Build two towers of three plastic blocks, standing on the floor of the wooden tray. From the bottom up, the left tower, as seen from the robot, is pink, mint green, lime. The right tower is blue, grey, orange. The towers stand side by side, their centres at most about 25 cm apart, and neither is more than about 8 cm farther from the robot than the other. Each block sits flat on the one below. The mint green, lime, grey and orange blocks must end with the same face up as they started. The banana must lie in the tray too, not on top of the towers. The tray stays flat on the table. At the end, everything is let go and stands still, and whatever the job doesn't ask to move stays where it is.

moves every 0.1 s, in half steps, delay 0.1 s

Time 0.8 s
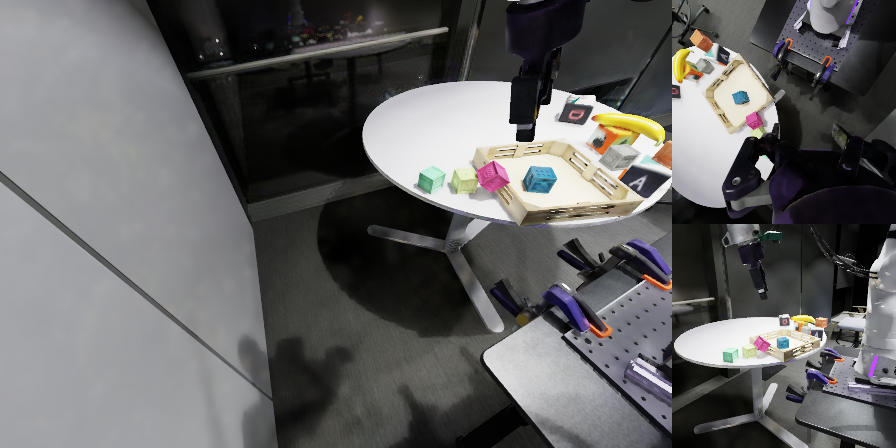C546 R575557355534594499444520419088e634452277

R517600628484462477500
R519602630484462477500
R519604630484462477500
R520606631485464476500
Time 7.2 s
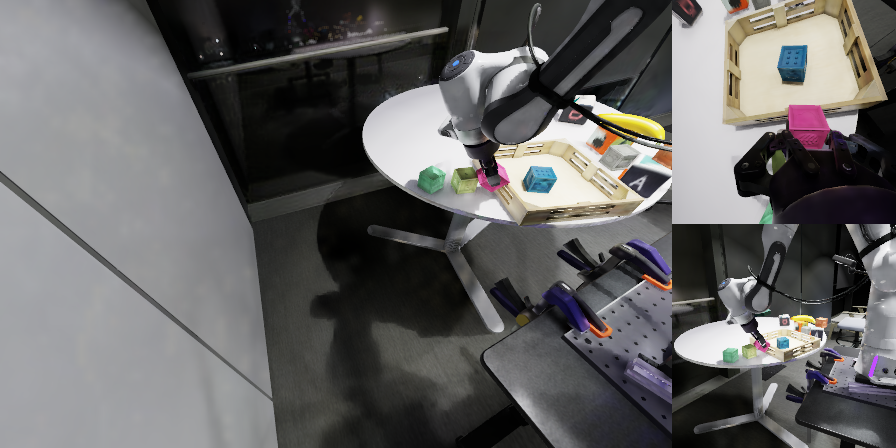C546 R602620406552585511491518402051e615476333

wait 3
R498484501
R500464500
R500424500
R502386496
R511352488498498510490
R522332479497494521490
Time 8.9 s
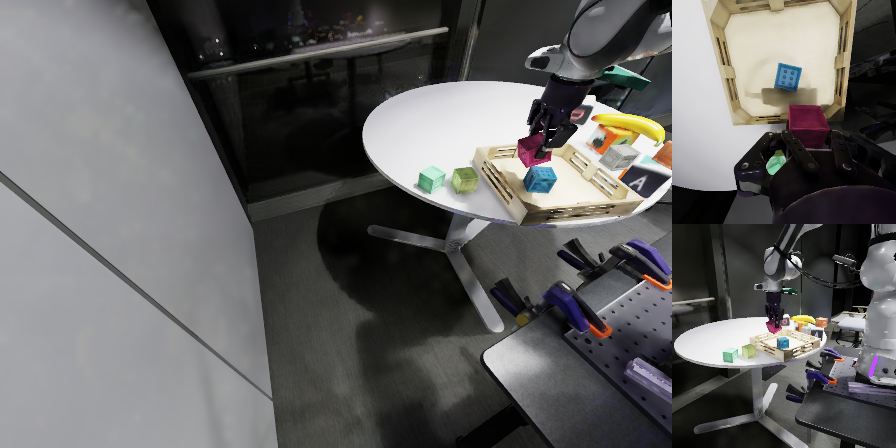C546 R618599400499600503497503400051e635458311

R506568485499488540490
R508586491498488545490
R508596494497488544490
R510600500498490538490
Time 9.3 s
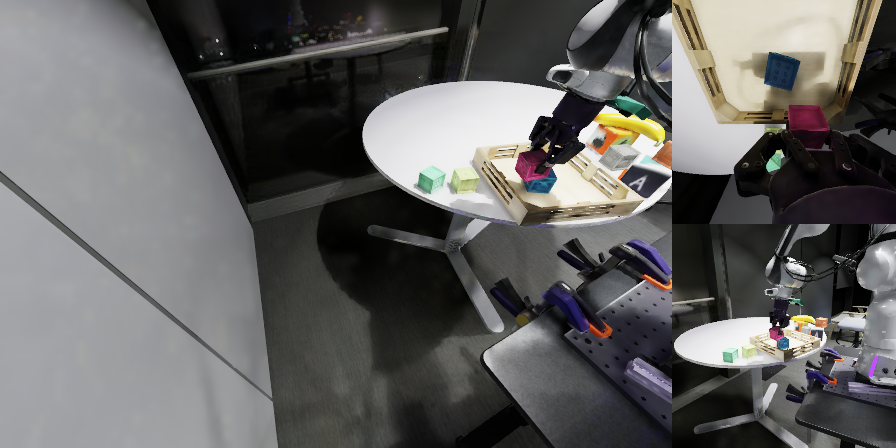C546 R619609397476597500502500400051e638461317

R505586506498494525490
R495570509498496517490
R490552510499498508490
R489540509
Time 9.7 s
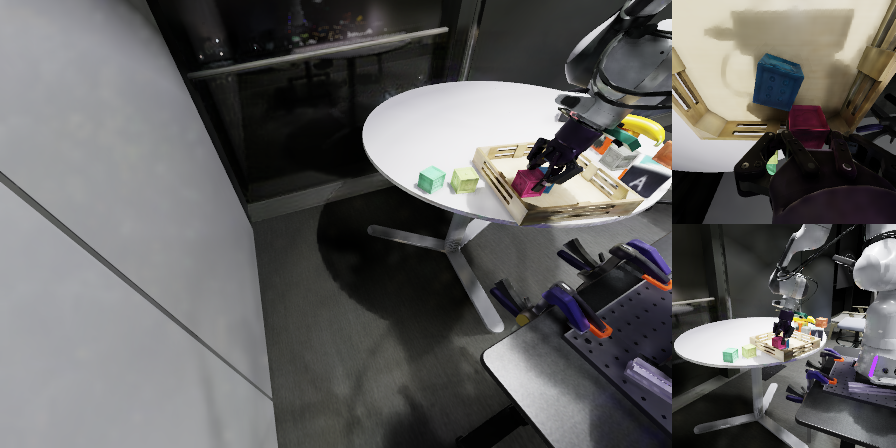C546 R620622397463593496506498400051e645468329

R494528508
R497522505
R500514503
R501508502
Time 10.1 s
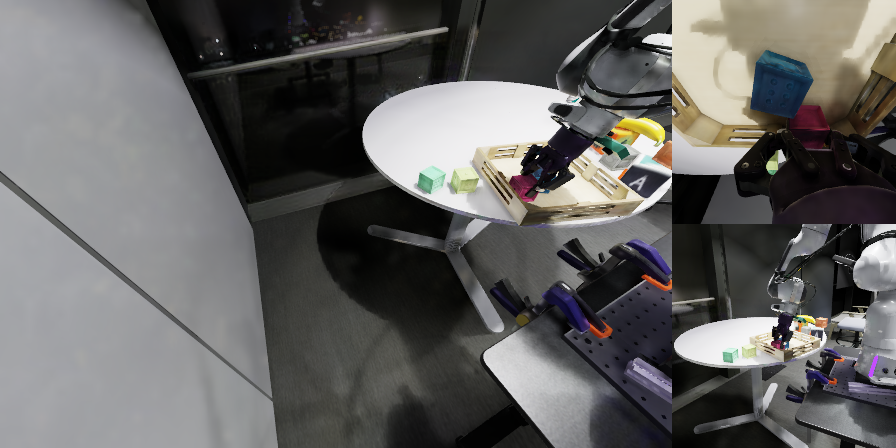C546 R619626397462592496506498400051e646471333

R501504502
R504500502
hold
hold
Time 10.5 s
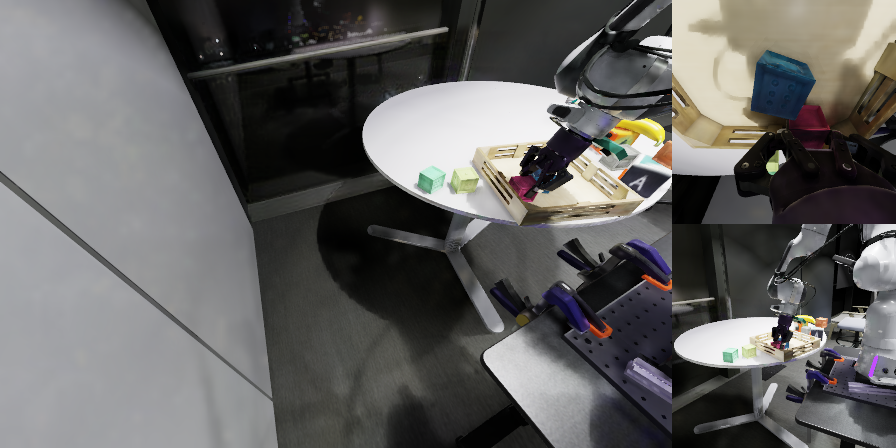C546 R619627398462592497506499400051e646471333

hold
R501502494
R501502494
R499502493
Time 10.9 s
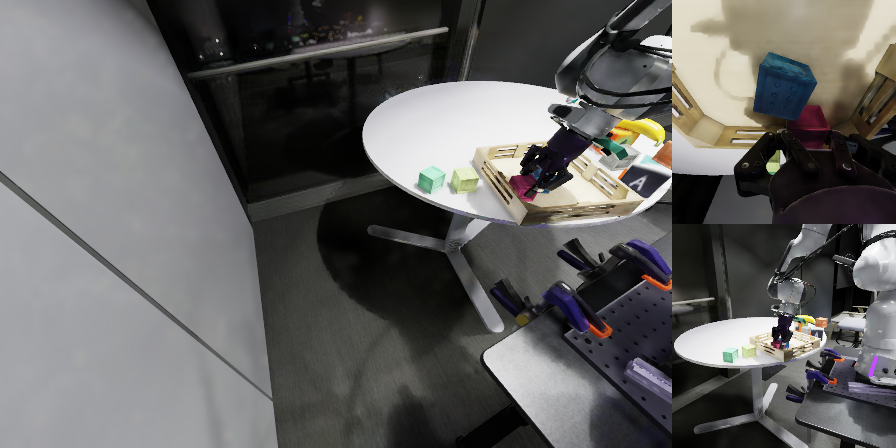C546 R620627398462592497505499400051e646471333

R501500494
hold
hold
hold
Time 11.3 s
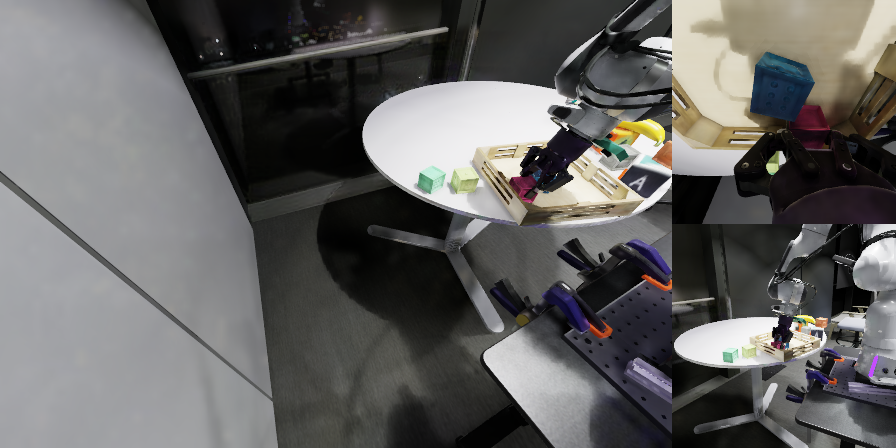C546 R619627397462593497505499400051e646472333

hold
R500498500500500500537
R500498500500500500537
R500498500500500500537
R500498500500500500531
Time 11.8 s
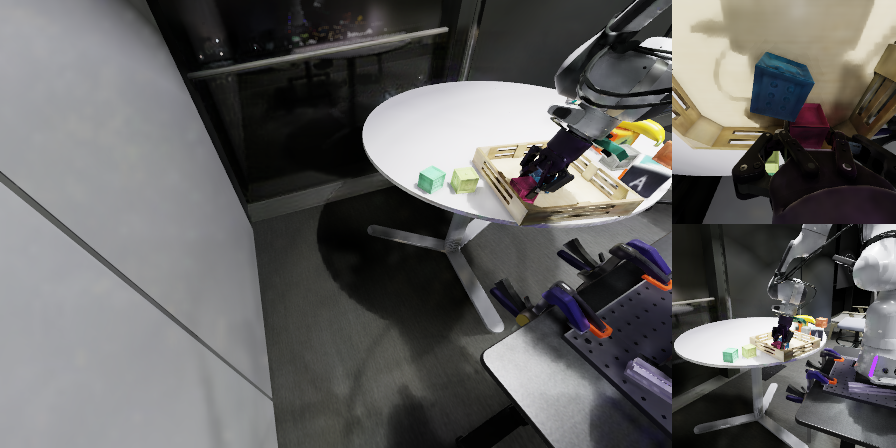C546 R619627397462593497505499400065e646472333

R500498500500500500523
R500498500500500500514
R500498500500500500505
hold
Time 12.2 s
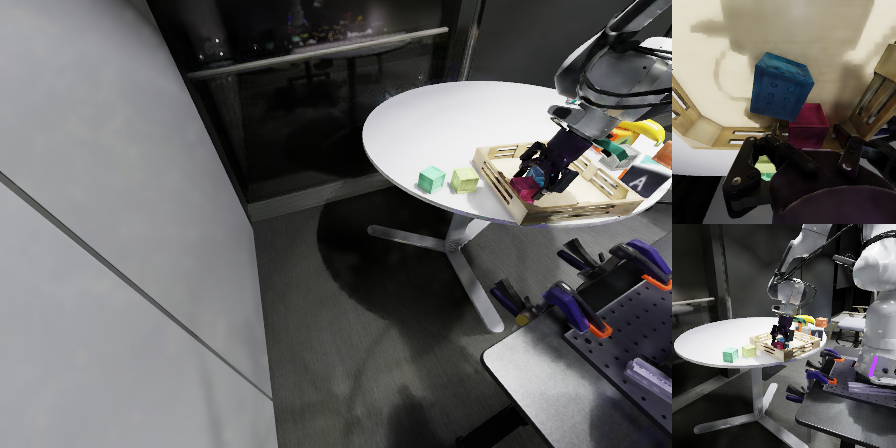C546 R619627397462593497505499400088e646471333

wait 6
R507480499
R516462500
R509428505500502500500
R502400506499506498500
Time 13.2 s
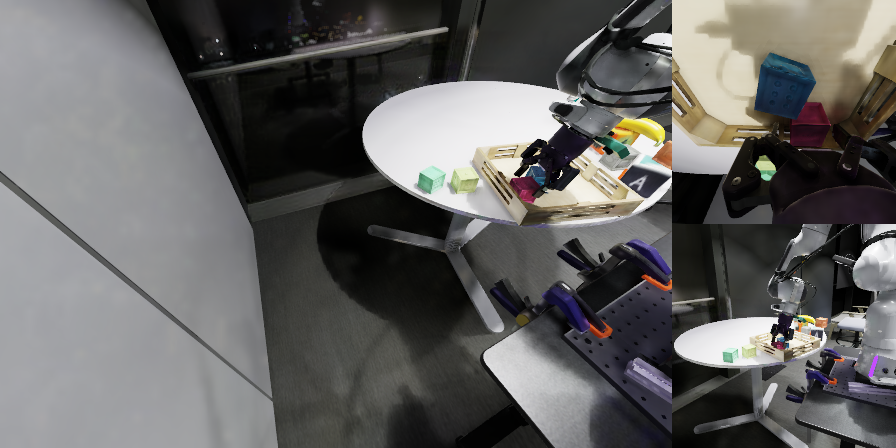C546 R620624399462593499505501400088e645469330

R460398517492522491500
R421408524489538483500
R387430526485552476500
R368450525484560474500
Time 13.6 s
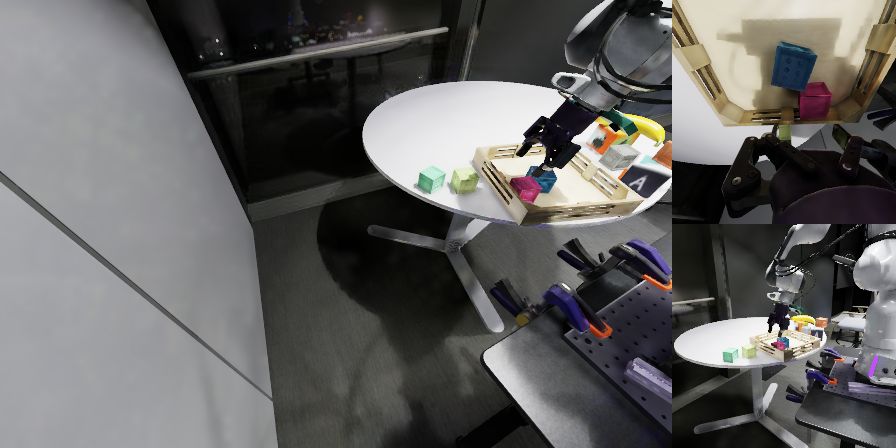C546 R612609404466594501491498400088e640464323

R376466532487564472500
R416482530489550478500
R425486538491552476500
R458494534493540482500
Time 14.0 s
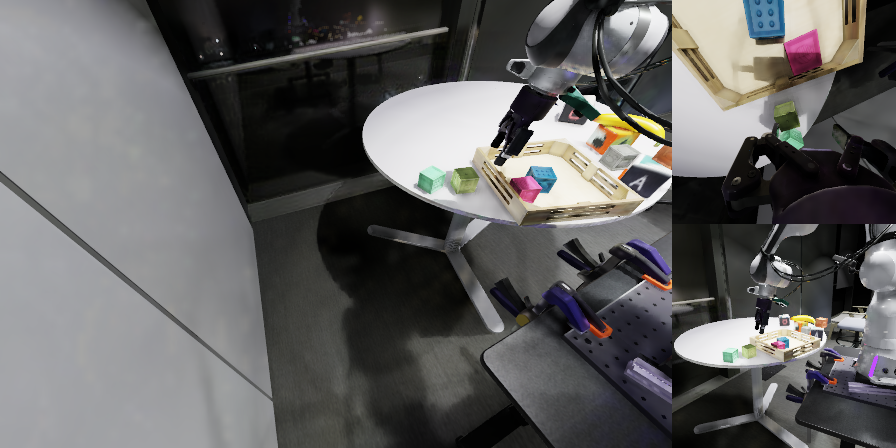C546 R594604406477597503465495407088e631462320

R441494541491550479500
R416496546488558476500
R394500551487562475500
R380506555487560475500
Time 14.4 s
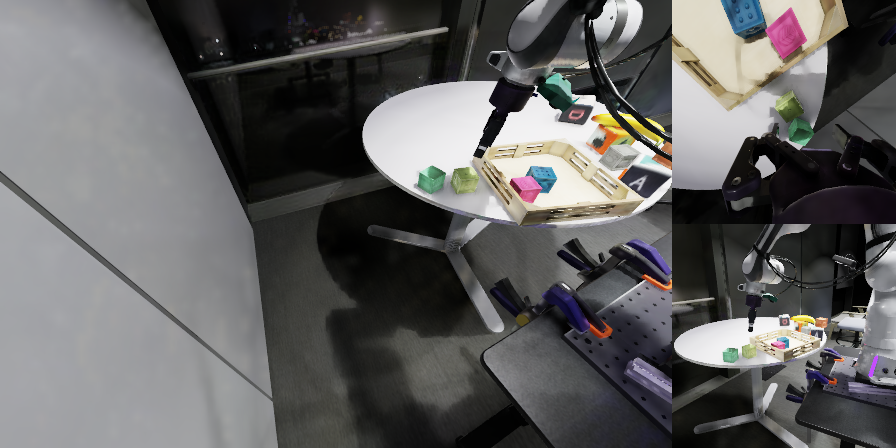C546 R583600410487599504441495419088e625464320

R391520553488550476500
R409530556491542476500
R441542551493532479500
R466550546496524483500
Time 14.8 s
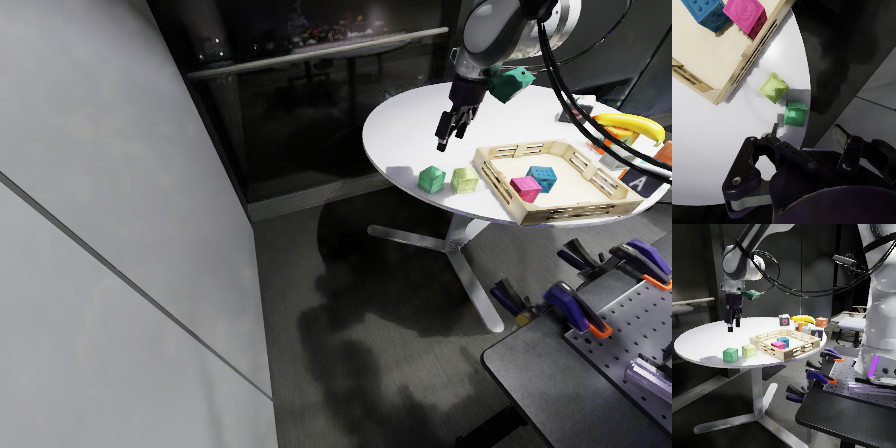C546 R567599413493600501426496432088e618468323

R488544536497514487500
R502536527498510488500
R509526521498506488500
R508518516498504488500
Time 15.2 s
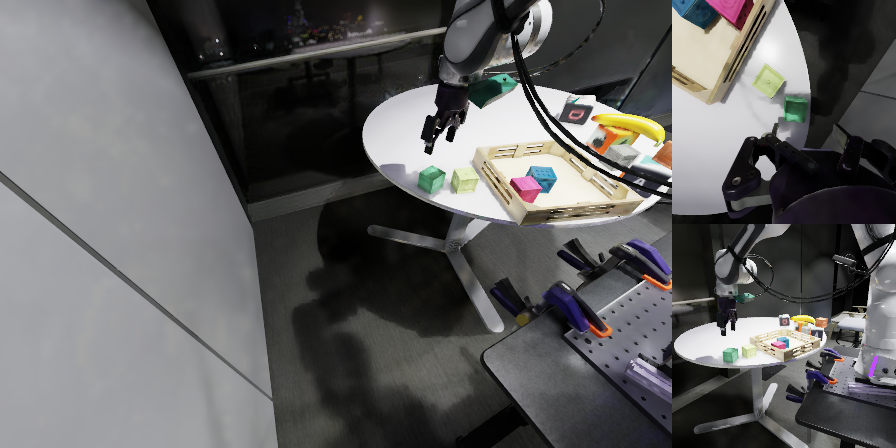C546 R563602416495600500422496438088e614472328

R506516513500502490500
R506516513500502490500
R503518510501502492500
R502514506501502494500
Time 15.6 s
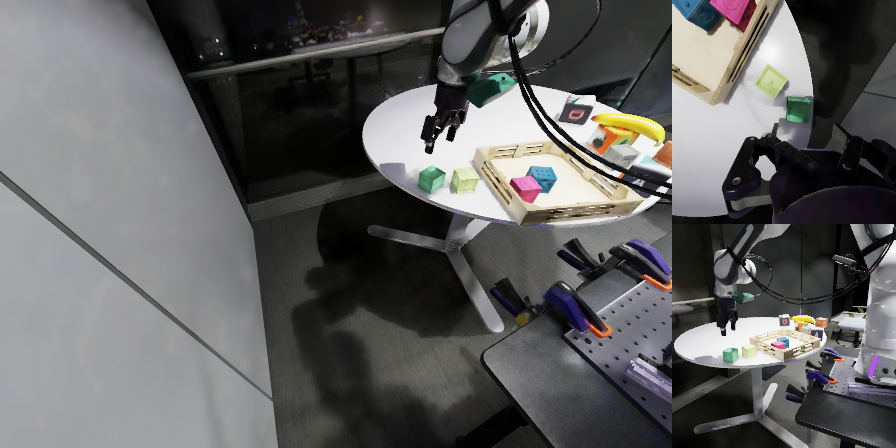C546 R564603418499600500421499439088e613473328

R501510504
hold
hold
R502494499
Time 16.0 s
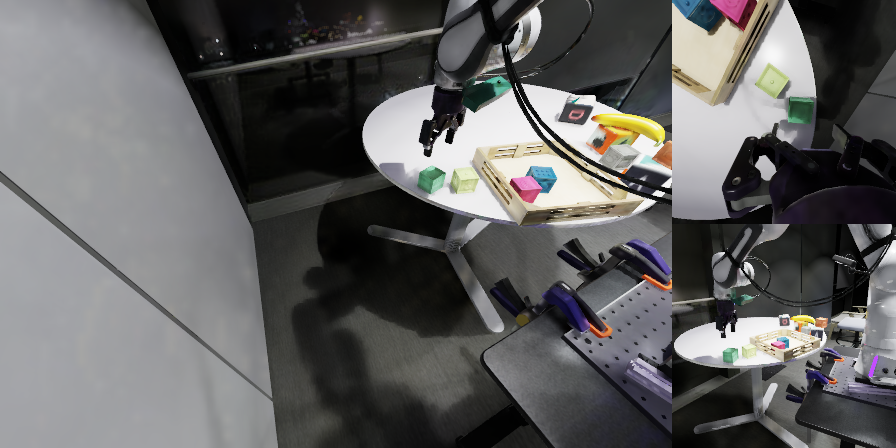C546 R564605419500600500421500439088e611474329

R500494497
R502496496
R502496496
R502496496
R502496496
R502496496
R502496496
R502496496
R502498496
R502498496
R502500496
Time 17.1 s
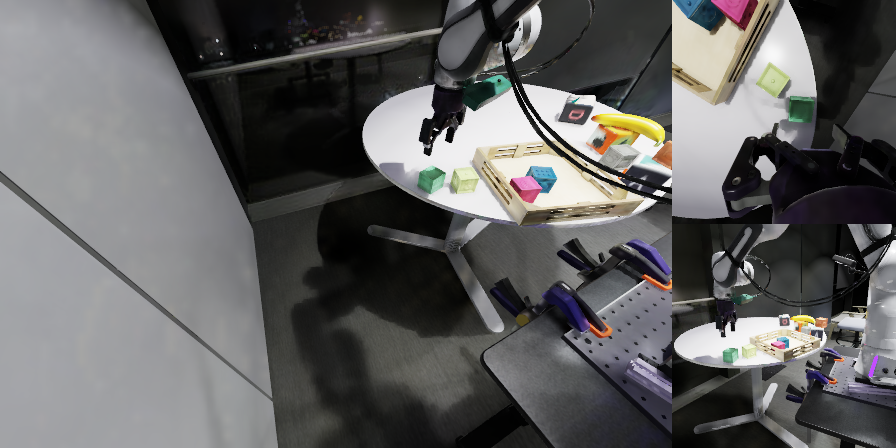C546 R564604419500600500421500439088e611474329

R502500496
R502500496
hold
hold
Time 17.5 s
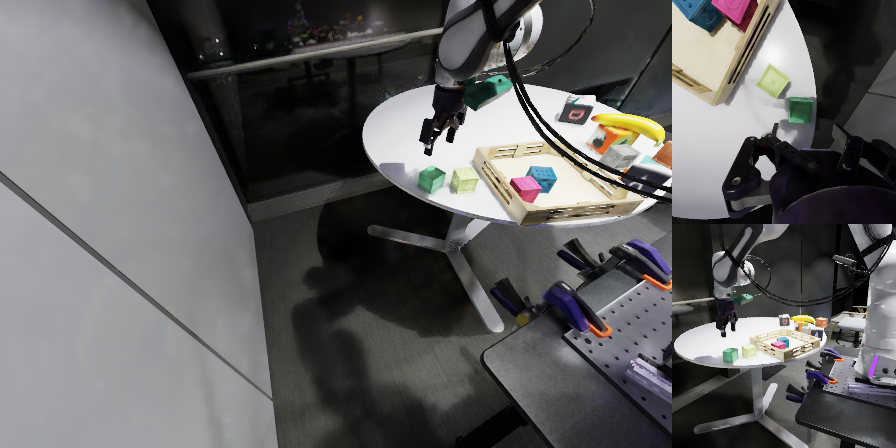C546 R564604418500600500421500439088e611474329

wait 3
R497526503500502500500
R494552505
R494576505500506500500
R491598508501508502500
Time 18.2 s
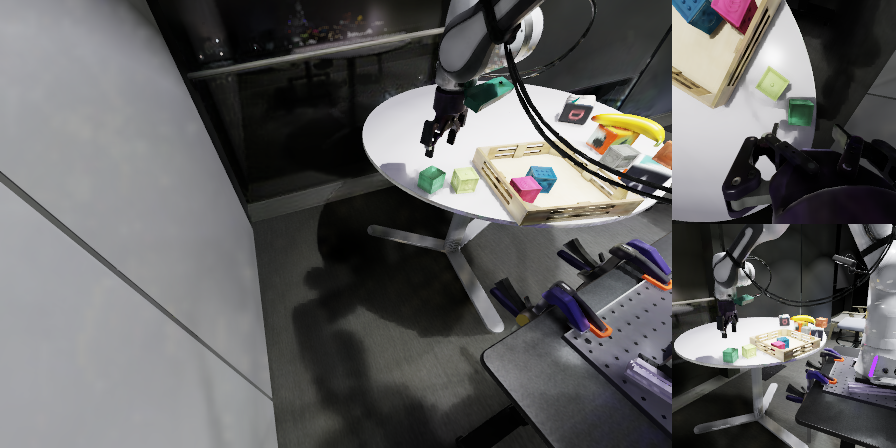C546 R565607417501600499421500439088e611475330

R489604512501508502500
R486602511501508502500
R485588513501506502500
R484574516
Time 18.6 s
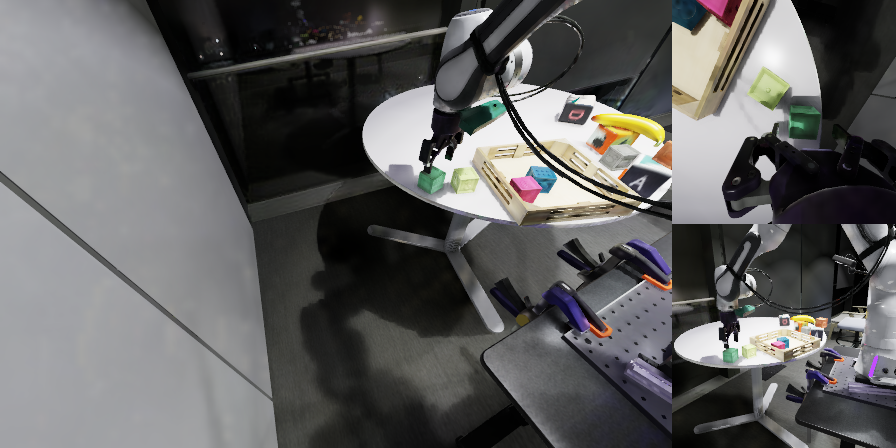C546 R566620416501600499419500441088e609480334

R483558517
R484548516
R484536516
R483526517
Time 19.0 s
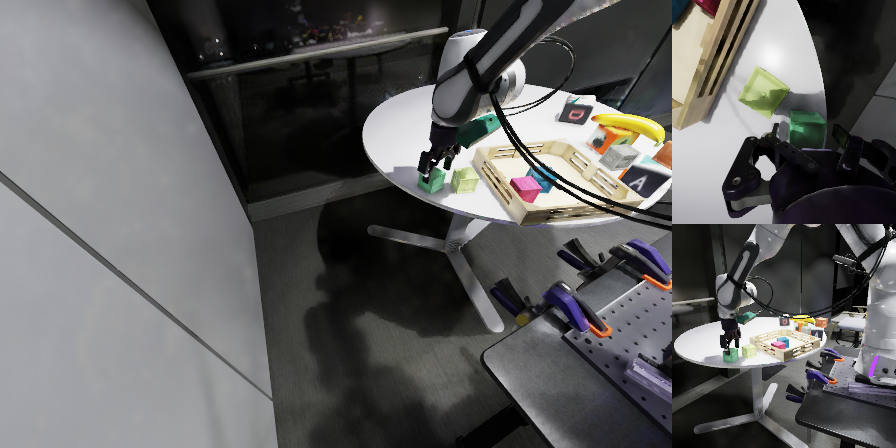C546 R566626416501600499419501441088e607483336

R484518518
R484516518
R484516518
R484516516
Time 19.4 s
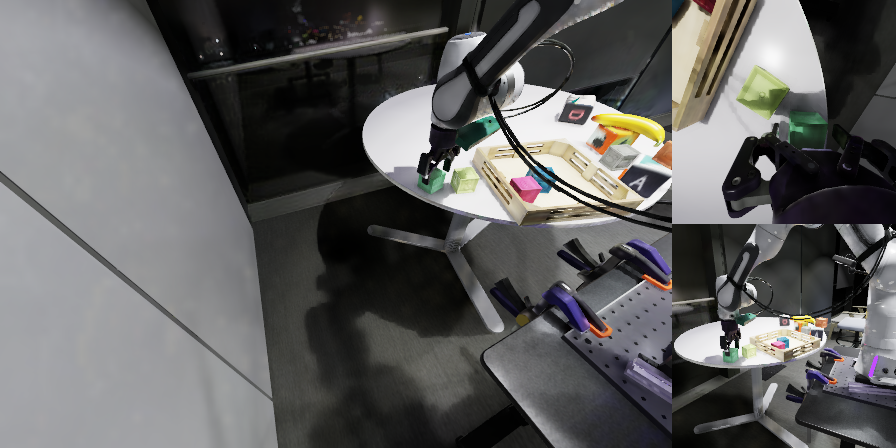C546 R566627416501600499419501441088e607484337

R486516514
R490512510
R494508505
R497502503
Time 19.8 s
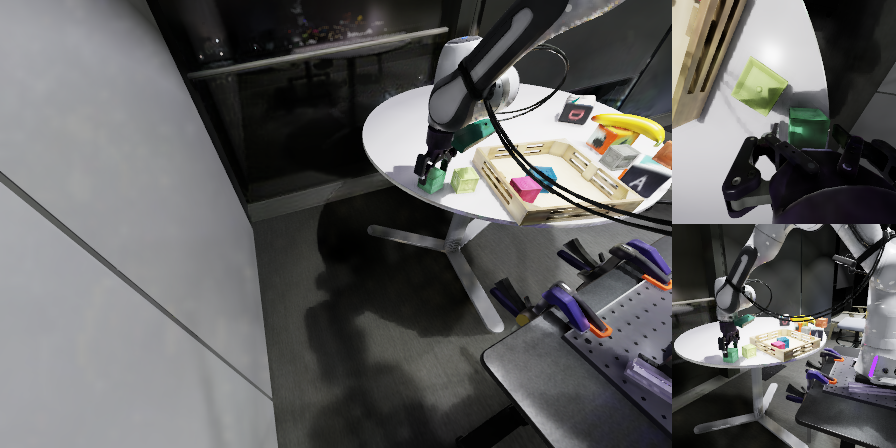C546 R564629418501600500419501442088e606486338

hold
R500496497
R502496496
R502496496
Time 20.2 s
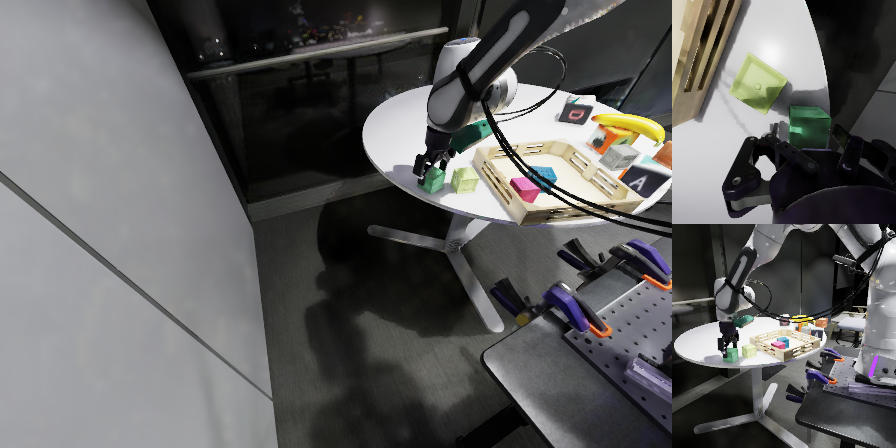C546 R564629418500600500418500442088e606487339

R502496496
R502496496
R502496496
R502496496
R502496496
R502496496
R502496496
R502496496
R502496496
R503498495
R503498495
R503500497
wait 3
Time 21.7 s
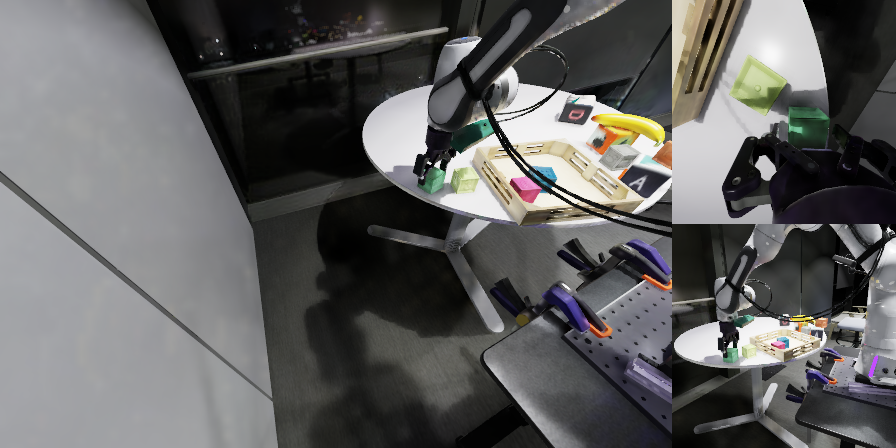C546 R564629418500600500418500442088e606486338

R500500500500500500460
R500500500500500500460
R500500500500500500460
R500500500500500500460
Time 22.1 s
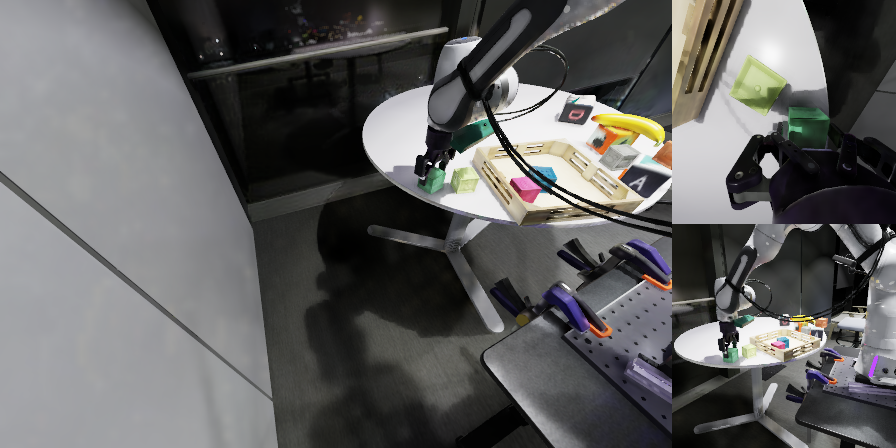C546 R564629418500600500418500442067e606486338

R500500500500500500460
R500500500500500500460
R500500500500500500460
R500502500500500500460
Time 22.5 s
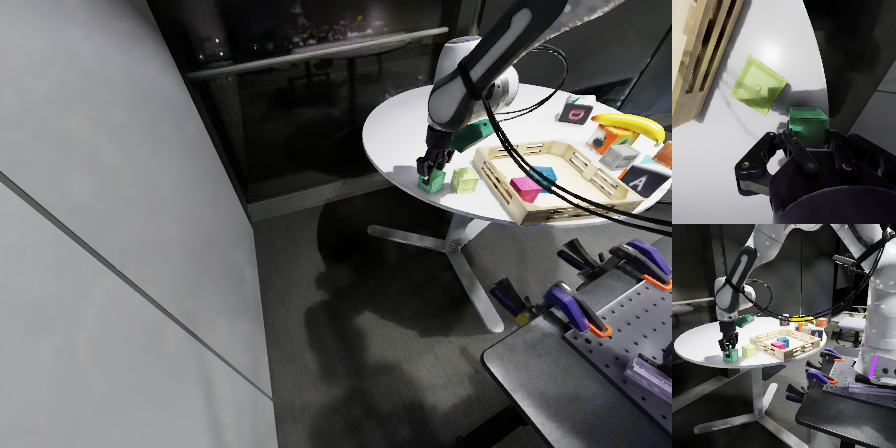C546 R564629418500600500418500443048e606486338

R501502502500500500460
R501502502500500500460
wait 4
R501482502
R501464502
R501422502
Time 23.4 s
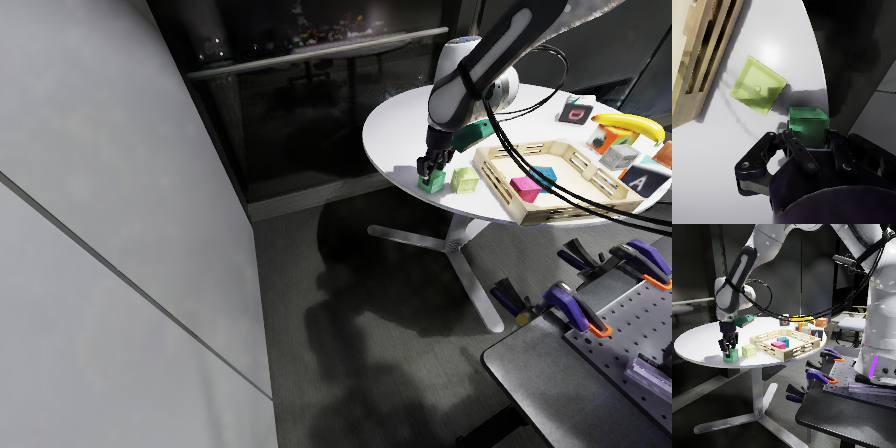C546 R564628418500600500418500443048e607485337

R502386499
R533360486499504498490
R562350472499508498490
R607376454499520498490
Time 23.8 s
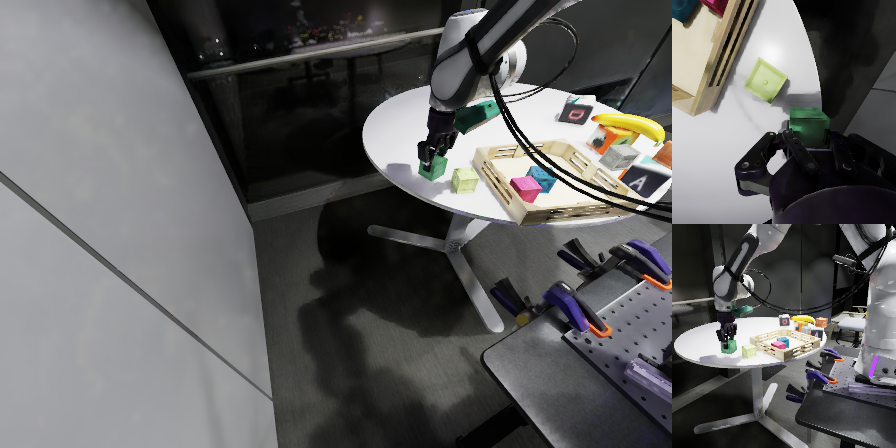C546 R565612419500600500418500443048e611478332

R638406441499530498490
R655442430499540498490
R659466426499546498490
R655484427500550500490
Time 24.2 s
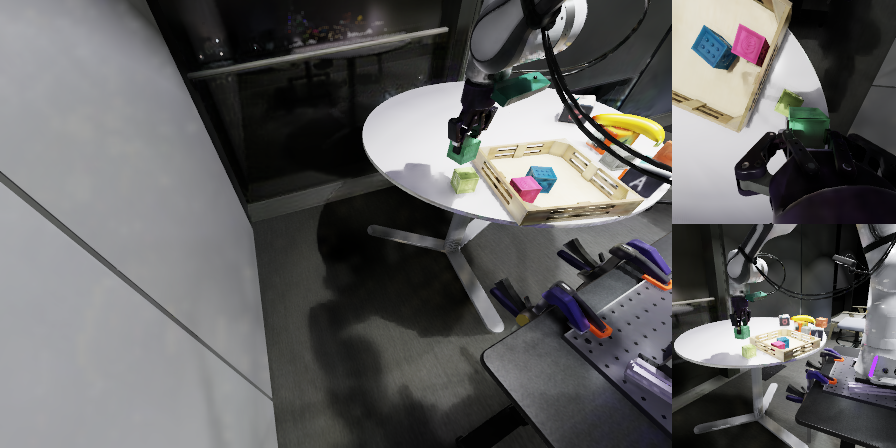C546 R586601412500600498410500457048e620466322

R650492431503552500490
R640504437503548500490
R631510442506544501490
R606518452506536501490
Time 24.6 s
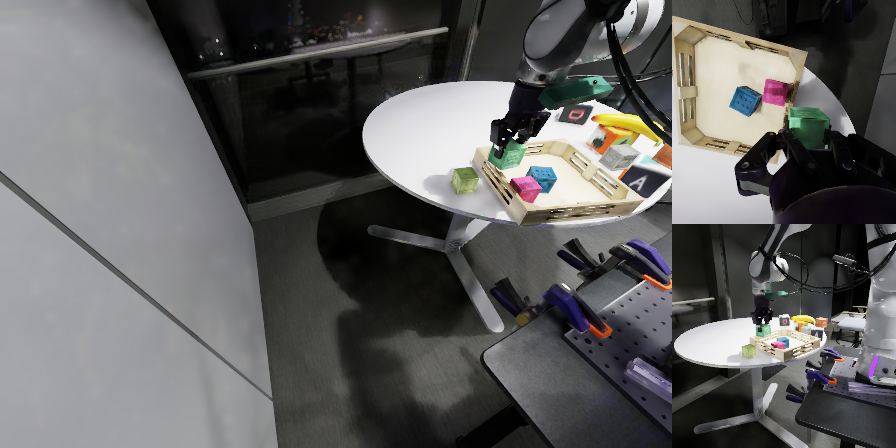C546 R609603403500600497402500478048e627461316

R588526462506530501490
R553530477506520501490
R528534490504514499490
R508532501504510499490
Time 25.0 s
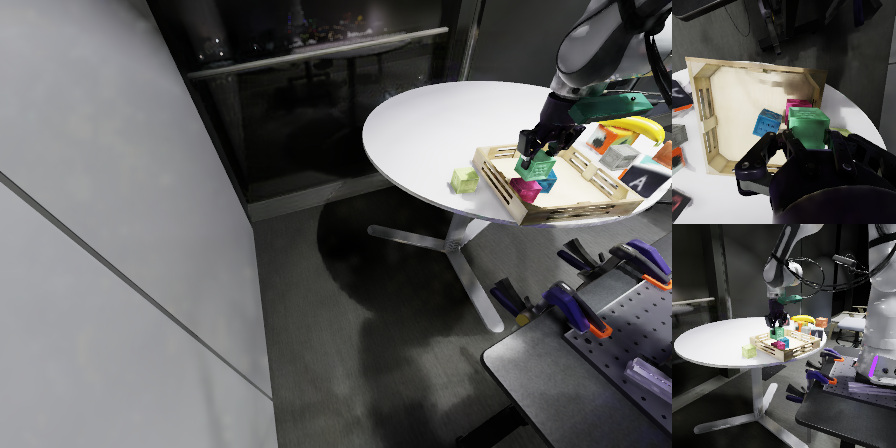C546 R619607397500600498401500488048e630460314

R500532510504506499490
R499530514504506499490
R497526515
R496518517
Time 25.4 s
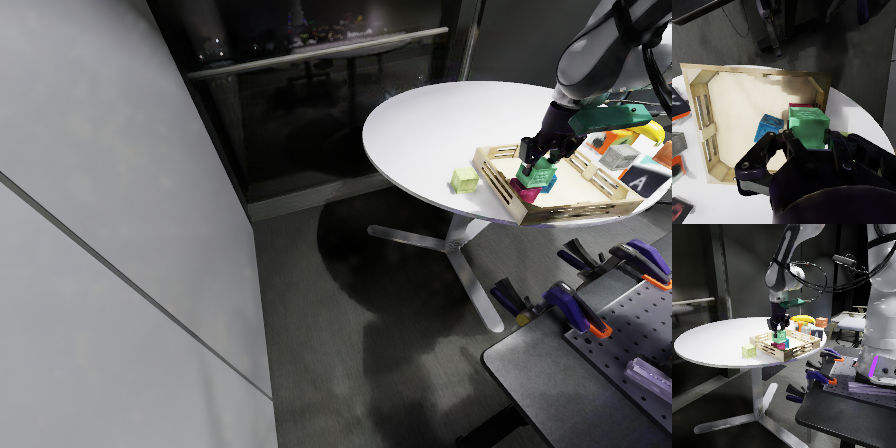C546 R621611396500600498400500490048e629461316

R496510517
R493506516
R493502516
R493502516
